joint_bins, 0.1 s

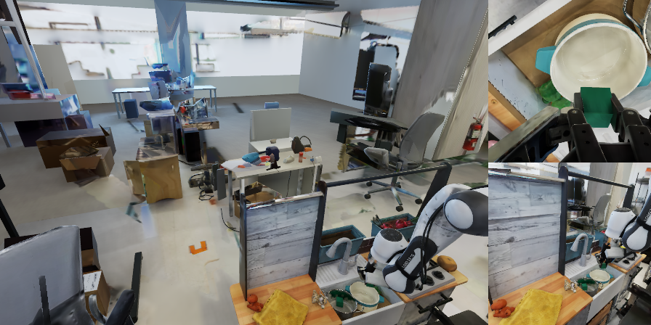R joints -7 58 -4 -108 -34 176 53, 599 -84 34, 16 -11 -98, 49 87 -2, 30. Camera 4 646 972, 89 -21 -41, -23 -97 0

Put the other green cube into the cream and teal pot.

127 134 128 134 128 128 128 0
